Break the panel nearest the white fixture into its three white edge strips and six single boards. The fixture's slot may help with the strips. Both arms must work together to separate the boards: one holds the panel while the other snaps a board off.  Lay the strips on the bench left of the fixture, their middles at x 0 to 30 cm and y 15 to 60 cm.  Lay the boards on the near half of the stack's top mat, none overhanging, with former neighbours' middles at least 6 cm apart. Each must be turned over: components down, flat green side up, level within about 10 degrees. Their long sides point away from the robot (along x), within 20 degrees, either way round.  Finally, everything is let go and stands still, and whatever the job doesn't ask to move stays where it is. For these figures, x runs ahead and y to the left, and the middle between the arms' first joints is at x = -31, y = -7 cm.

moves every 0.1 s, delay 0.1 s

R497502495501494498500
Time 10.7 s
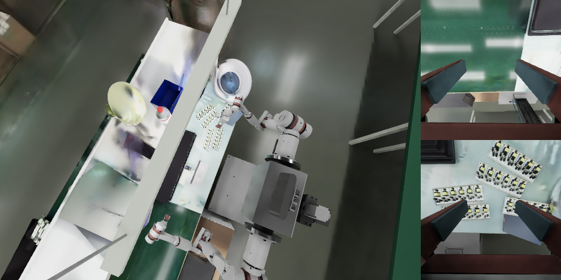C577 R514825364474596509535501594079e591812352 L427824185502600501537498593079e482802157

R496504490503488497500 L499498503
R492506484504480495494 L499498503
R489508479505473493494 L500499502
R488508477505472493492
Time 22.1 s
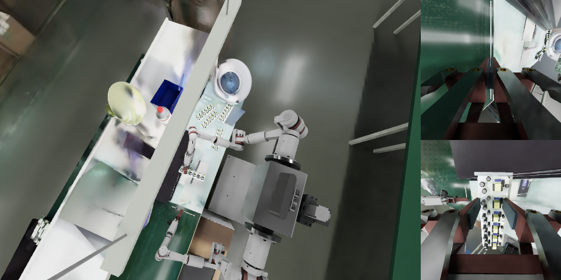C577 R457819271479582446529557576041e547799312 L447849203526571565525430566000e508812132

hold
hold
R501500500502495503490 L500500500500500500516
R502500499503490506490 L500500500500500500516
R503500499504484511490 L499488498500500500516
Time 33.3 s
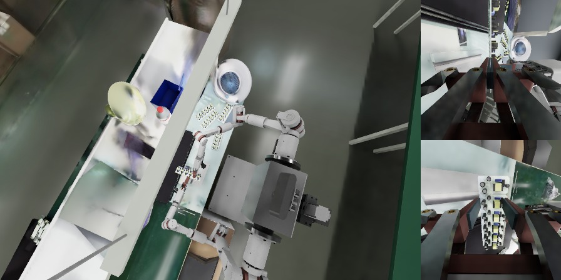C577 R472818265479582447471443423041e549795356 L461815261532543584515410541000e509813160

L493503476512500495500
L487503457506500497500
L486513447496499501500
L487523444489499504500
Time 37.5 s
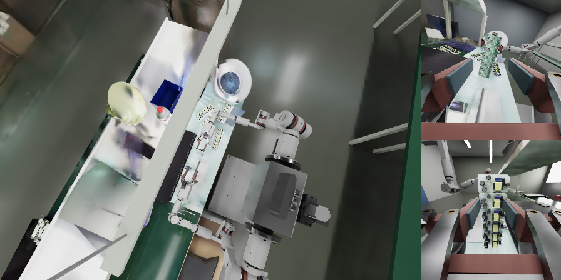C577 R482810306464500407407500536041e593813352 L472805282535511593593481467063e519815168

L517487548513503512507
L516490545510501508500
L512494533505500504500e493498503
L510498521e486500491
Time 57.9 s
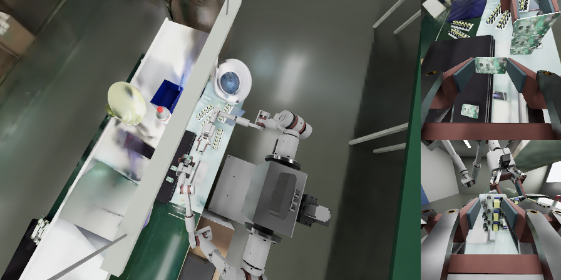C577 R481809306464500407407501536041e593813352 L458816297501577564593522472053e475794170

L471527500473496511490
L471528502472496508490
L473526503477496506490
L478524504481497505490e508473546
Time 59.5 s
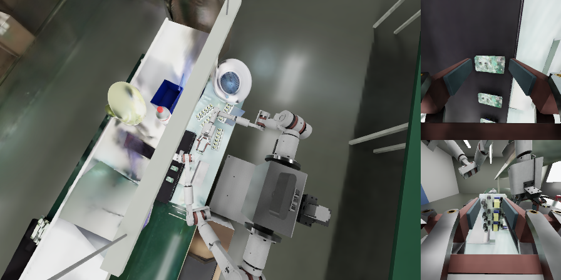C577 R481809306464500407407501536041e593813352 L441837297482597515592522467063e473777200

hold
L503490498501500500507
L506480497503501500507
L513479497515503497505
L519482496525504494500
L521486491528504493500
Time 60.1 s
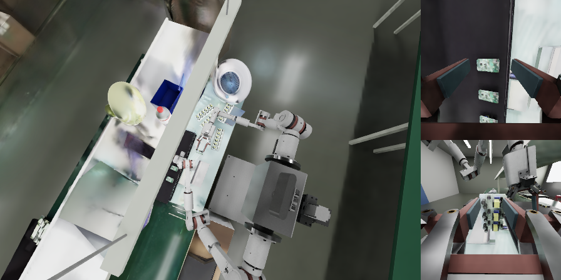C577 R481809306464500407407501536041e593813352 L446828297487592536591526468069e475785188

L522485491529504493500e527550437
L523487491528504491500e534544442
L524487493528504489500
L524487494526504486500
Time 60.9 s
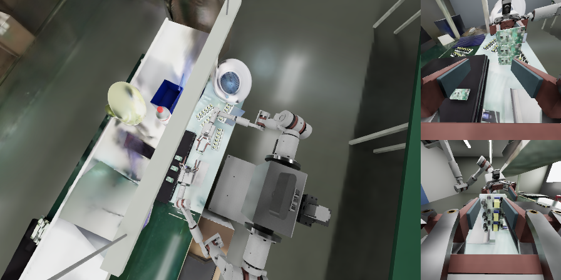C577 R481809306464500407407501536041e593813352 L469812294524530592595512471069e496810151

L523487499521508480500
L519492512514505487500
L515498525506502493500
L512498524503501497500
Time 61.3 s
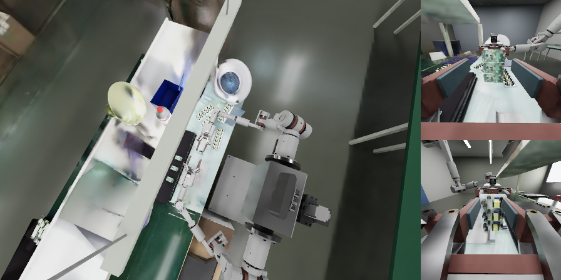C577 R481809306464500407407501536041e593813352 L477810299535505594594499465069e502812153

L508499520e507501519
L504499510
L501498503
hold
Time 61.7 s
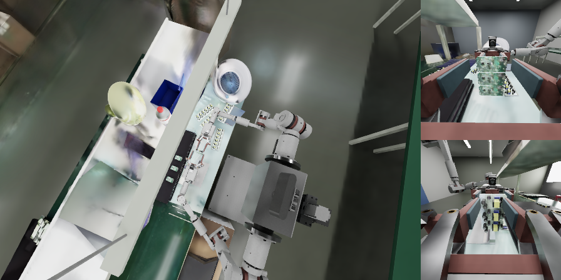C577 R481809306464500407407501536041e593813352 L480809304535503594594499465069e504813160

hold
L502501503499500500495
L504501507499500500495
L503500505
hold
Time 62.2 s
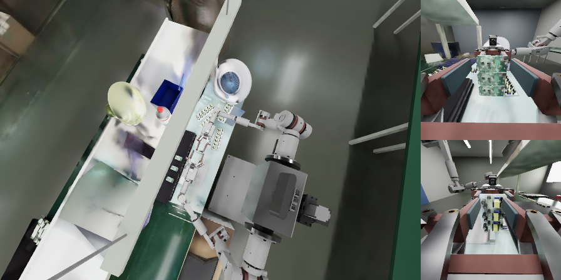C577 R481809306464500407407501536041e593813352 L480809306535504594594499465065e504813160

L500500500500500500460
L500500500500500500460
L500500500500500500460
L500500500500500500460
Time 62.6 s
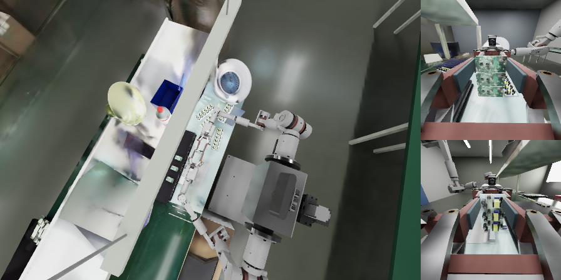C577 R481809306464500407407501536041e593813352 L480809306535504593594499465052e504813160

L500500500500500500460
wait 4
R500500500500500500514
R500500500500500500509
R500500500500500500507
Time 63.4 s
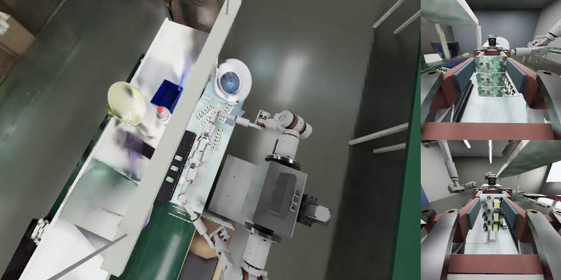C577 R481809306464500407407501536045e593813352 L480809306535504593594499465053e504813160

hold
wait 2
L500492500
L500484501
L500482501
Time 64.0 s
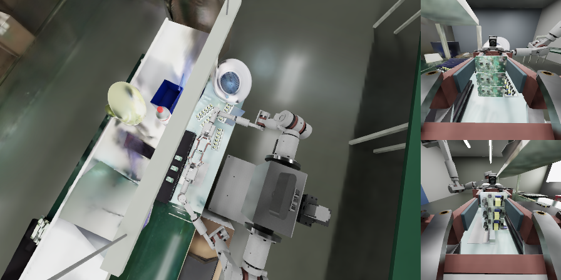C577 R481809306464500407407501536049e593813352 L480806306535504594594498465053e504812160

L501483501
L501490501
L500498500
R500500500500500500460
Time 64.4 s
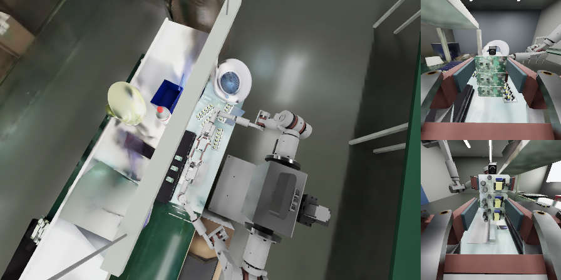C577 R481809306464500407407501536049e593813352 L480801306535504594594499465053e503812160

R500500500500500500460
R500500500500500500460
R500500500500500500460
R500500500500500500460
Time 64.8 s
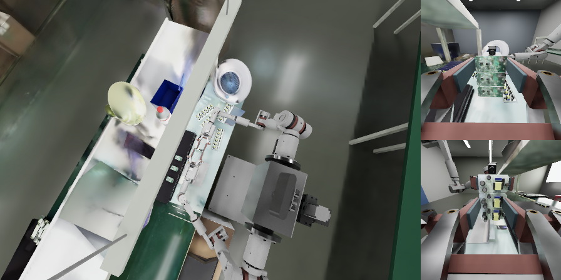C577 R481809306463500407407501537041e593813352 L481801306535504593594499465053e502812160

L500500501495500502490
L501501502489500504490
L501499501486500506490
L500499499485500507490
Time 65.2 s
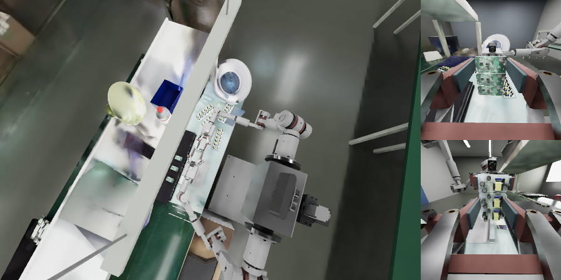C577 R481810306463500407407501537041e593813352 L481801307534519592594498465053e495809159

L486502484481499510490
L471504468477498514490
L461514466476496520490
L460522470478494522490e473481500
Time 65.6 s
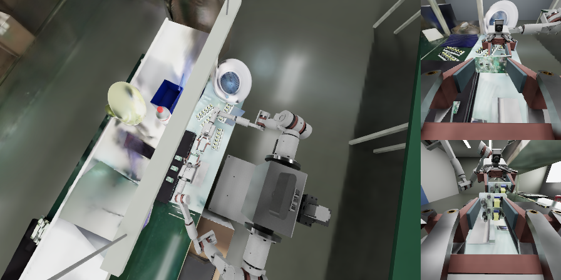C577 R481809306463499407407501537041e593813352 L471805298526550583595504469053e482802158

L460524470478494522490e477482505
L461524470477495522490
L460524472475496519490
L461525473473496515490
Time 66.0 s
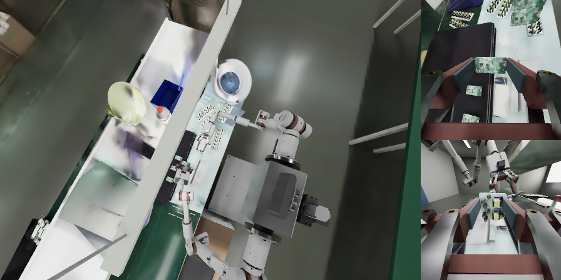C577 R481809306463499407407501537041e593813352 L451818282495584555592525471053e470791163

L461525475471496512490e489478542
L461527476469496509490e498481550
L468526482474496506490
L471524484478497505490
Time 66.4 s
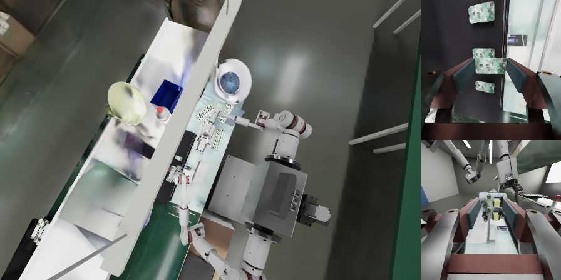C577 R481809306463499407407501537041e593813352 L435830271479597514591524465053e466783177

L483520492488499503490e509499522
L494514501e515512510
L500510501
L501503500
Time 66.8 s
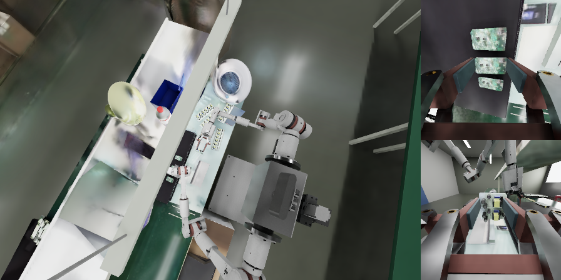C577 R481809306463499407407501537041e593813352 L431836269477597502590523463053e467781185

hold
hold
L500500500500500500514
L500500500500500500512
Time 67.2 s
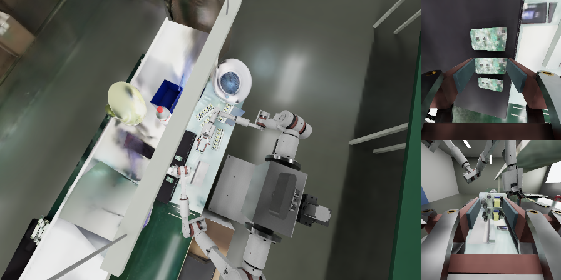C577 R481809306463499407407501537041e593813352 L431836269477597502590523463053e468782185

L500500499500500500510
hold
hold
hold
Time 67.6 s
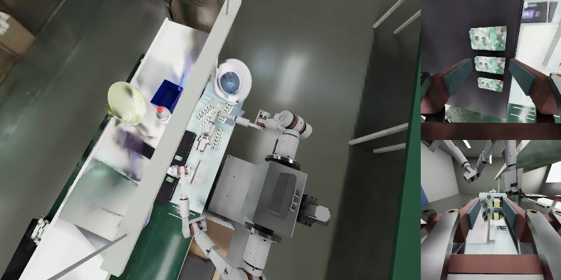C577 R481809306463499407407501537041e593813352 L431837268477597502590523463063e468782184

hold
L503491500501500500506
L506482501502500499506
L514483507513502497505
L522487512524503495500e519535465
L526491509527503494500e528543458
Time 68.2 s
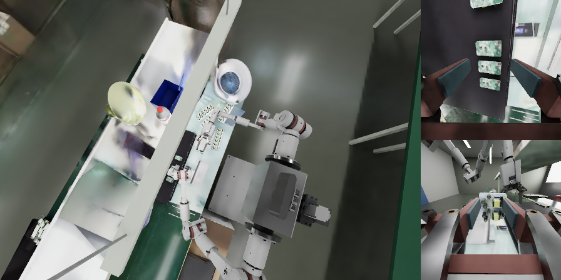C577 R481809306463499407407501537041e593813352 L437829272481596522590526465068e471788177

L528493511528504493500
L528493510528504492500
L527493509527504492500
L528493511526504489500
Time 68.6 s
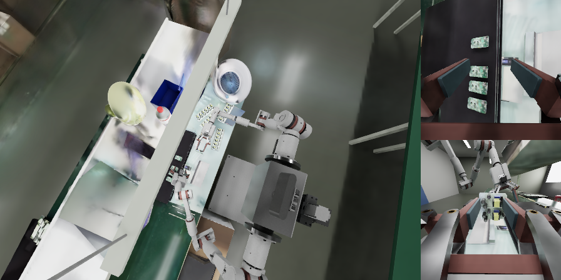C577 R481809306463499407407501537041e593813352 L449824279494578562591530471068e484803159

L529494512525503486500
L528494513524503484500
L528494514523505482500
L528494515523506482500
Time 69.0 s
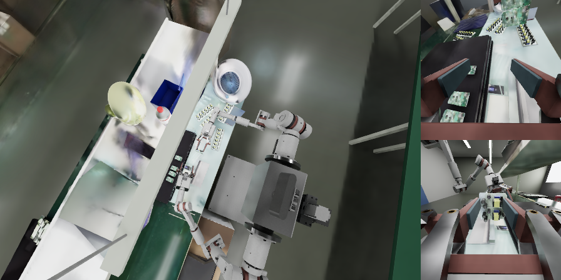C577 R481809306463499407407501537041e593813352 L462820286515547587595518474068e498811149

L527493515522506482500
L528493517521507481500
L527493519521508482500
L520496524512505488500
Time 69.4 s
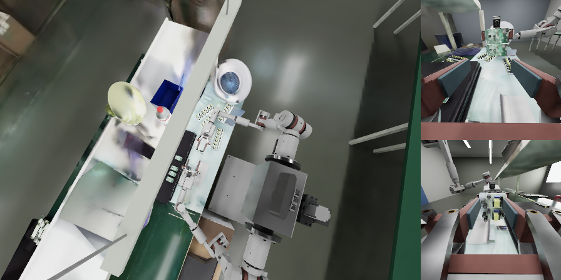C577 R481809306463499407407501537041e593813352 L475817293533509594594502466068e505813152

L514500528504501495500
L511498524
L508500519
L504500510
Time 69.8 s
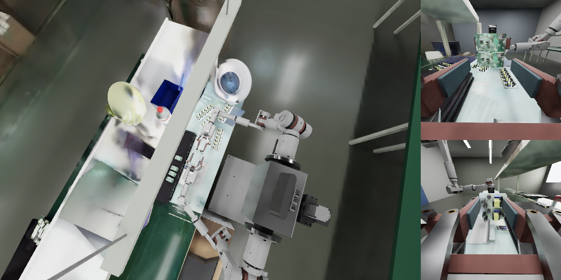C577 R481809306463499407407501537041e593813352 L479817303534504594594499466068e508814160

L501499502
hold
hold
L502499506500500500496
L504498511
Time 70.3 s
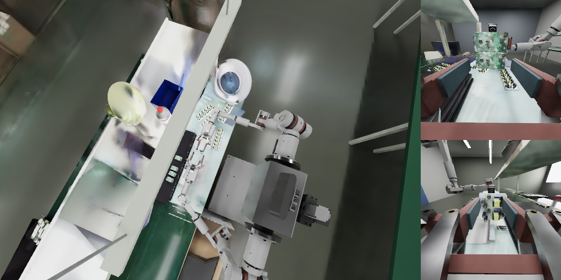C577 R481809306463499407407501537041e593813352 L480817304534504594594499466068e509814162

L503498507
hold
L500500500500500500460
L500500500500500500460
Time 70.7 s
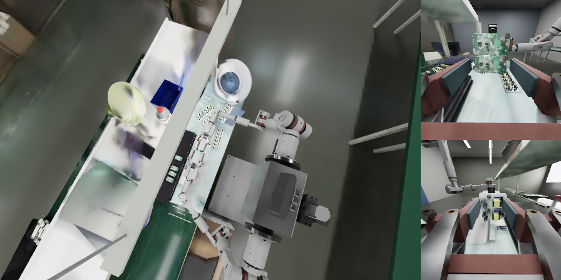C577 R481809306463499407407501537041e593813352 L481816306535504594594499465054e509814163

L500500500500500500460
L500500500500500500460
L500500500500500500460
L500500500500500500460
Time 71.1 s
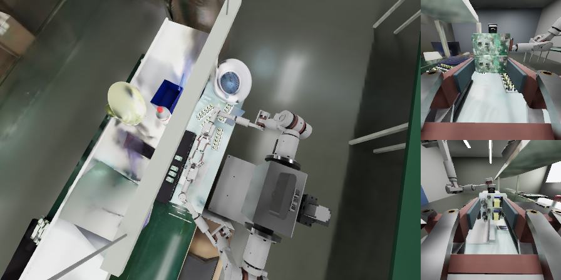C577 R481809306463499407407501537041e593813352 L481816306535504594594499465053e508813163

L500501499495500502490
L500501498489500504490
L500500498487500505490
L499501497486501506490
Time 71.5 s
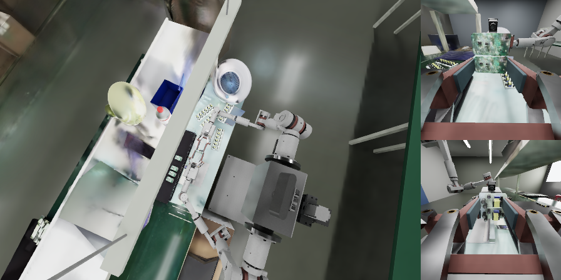C577 R481809306463499407407500537041e593813352 L481818306534519592594498466053e503812161

L488504487481500509490e467488491
L477505479478498512490
L470508481478496518490
L465509485479495522490
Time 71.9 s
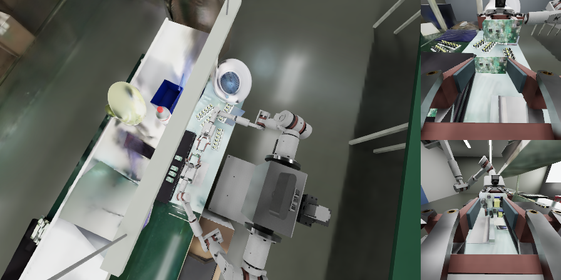C577 R481809306463499407407500537041e593813352 L471821298523553582595505470053e490806160

L466509486480495522490
L466509486479495521490
L466510487476496518490
L466510490475497515490
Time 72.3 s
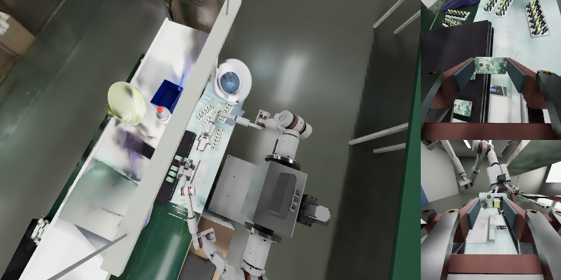C577 R481809306463499407407500537041e593813352 L455826291497581558593523471053e479797169

L465509492473497512490e484468553
L466511492471496508490e490464560
L472512497476496506490
L474513499480497505490
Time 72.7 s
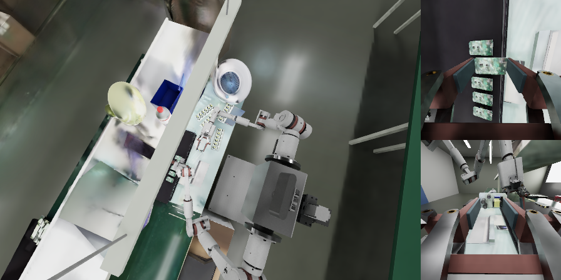C577 R481809306463499407407500537041e593813352 L442832287484596524591524467053e472785186

L486513500490498503490
L495512502
L499508500
L500502500e505503503
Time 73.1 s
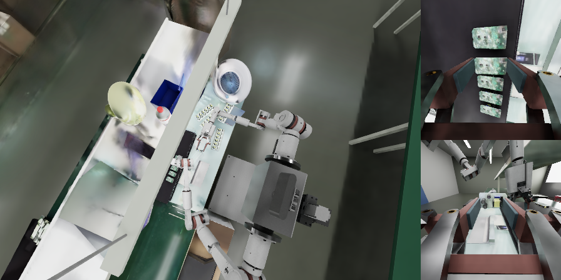C577 R481809306463499407407500537041e593813352 L437837287480597511591523466053e472779195

Le504502503
hold
hold
hold
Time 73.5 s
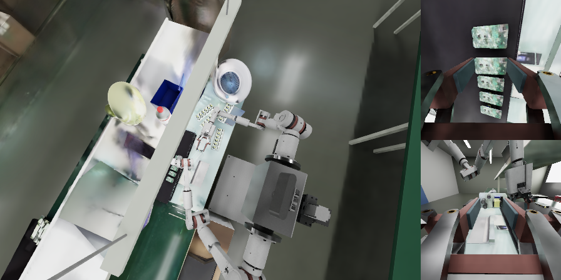C577 R481809306463499407407500537041e593813352 L437837287479597511591523466053e472779196

hold
L500501500499500500514
L500500500500500500512
L500500500500500500510
hold
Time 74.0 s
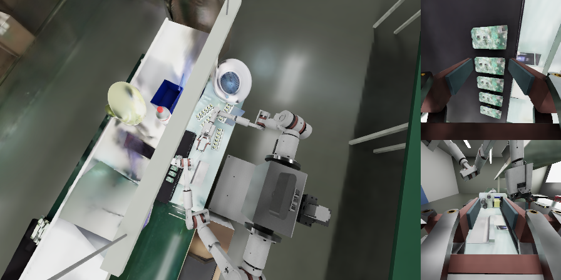C577 R481809306463499407407500537041e593813352 L437837287480597511591523466063e472779196

hold
hold
hold
L503489499502501499507
L506479498503501499507
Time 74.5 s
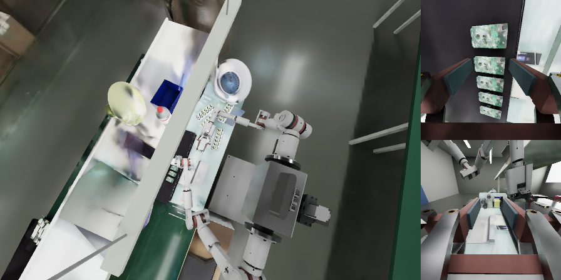C577 R481809306463499407407500537041e593813352 L438836287481597512591522465065e473781193

L514479500515502497505
L522481502527504494500
L524486497528504493500
L524486498529504493500
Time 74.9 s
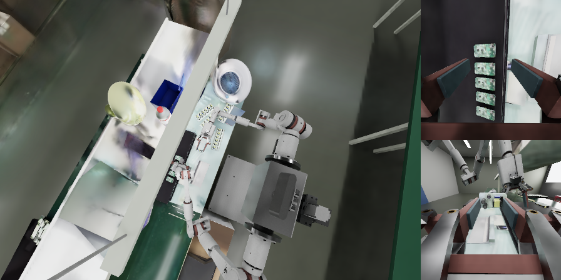C577 R481809306463499407407500537041e593813352 L446826289488589544591527469069e477792177

L525486498529504491500e535540447
L526486498529504489500e540535452
L527487501527504486500
L526488502524504483500
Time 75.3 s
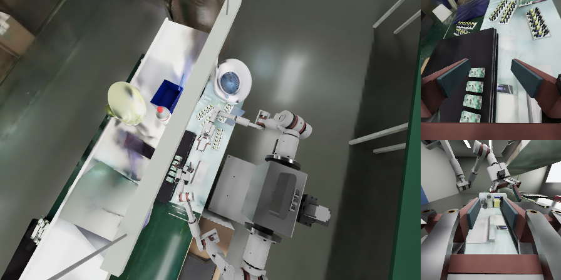C577 R481809306463499407407500537041e593813352 L459818290506560579593525474069e490806157

L525487503524505481500
L525486504524506480500
L526487505523507480500
L525487505522508480500
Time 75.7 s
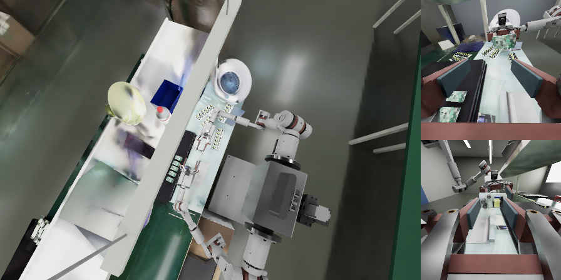C577 R481809306463499407407500537041e593813352 L471811293528522593595508470069e500812151

L520491516514505487500
L516496528507502493500
L514497526504502497500
L509499520
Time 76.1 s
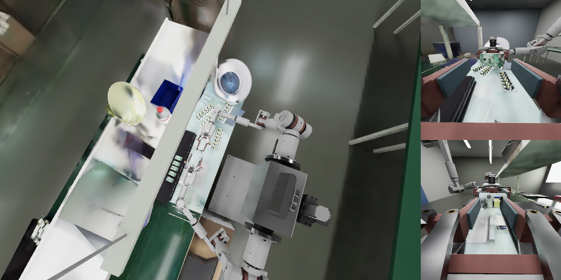C577 R481809306463499407407500537041e593813352 L479809301535503594594499465069e505813157

L504500510
L501500503
hold
hold
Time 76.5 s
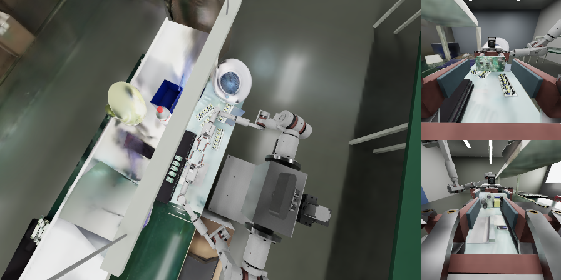C577 R481809306463499407407500537041e593813352 L480808304535503593594499465069e506813160

hold
L501501505500500499495
L503501511500500499495
L502500507
hold
L500500500500500500460
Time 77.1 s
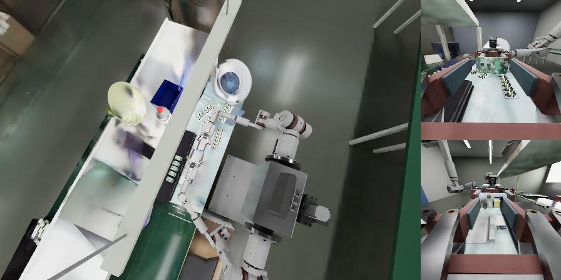C577 R481809306463499407407500537041e593813352 L480808307535503594594499465065e506813162

L500500501500500500460
L499500501500500500460
L500500500500500500460
L500500500500500500460
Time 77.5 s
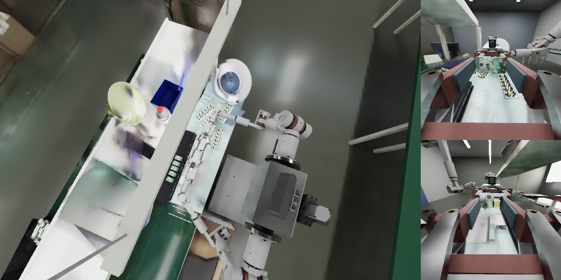C577 R481809307463500407407501537041e593813352 L480808307535503593593499465053e506813162

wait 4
R500500500500500500514
R500500500500500500510
R500500500500500500508
hold
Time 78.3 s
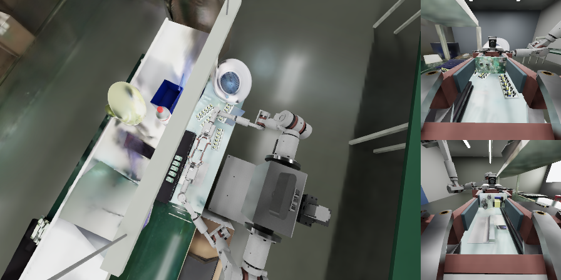C577 R481809306463500407407501537050e593813353 L480809307535503593594499465053e505813162

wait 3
R506499514500500500505 L495501488499500501490
R512500529500500500505 L489501477498499502490
R512501533500501500509 L480509486488495510490
R511500532500500500507 L475517498479491518490
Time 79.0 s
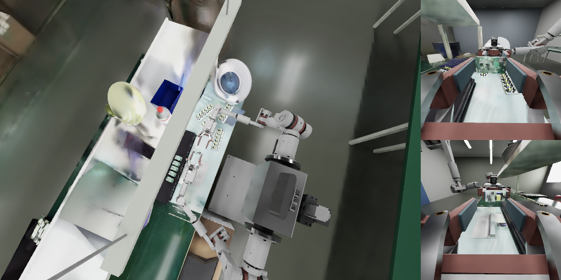C577 R485809315464499407407500536055e594812356 L474812301531515594595501469053e502812158

R506500518 L476515501477492521490
R500500505 L477515502476494520490
L476514503476495520490
L475514504475495519490e478483538
